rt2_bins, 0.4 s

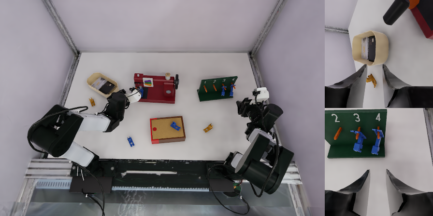R 305 -391 116, 96 13 -25, 14 -99 0, 24. L 354 239 88, 92 9 -39, -29 -50 -81, 25. Camera -147 -22 874, 48 2 -88, 2 -100 -1

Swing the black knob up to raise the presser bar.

0 128 128 128 128 128 128 182 125 103 132 168 118 101 183
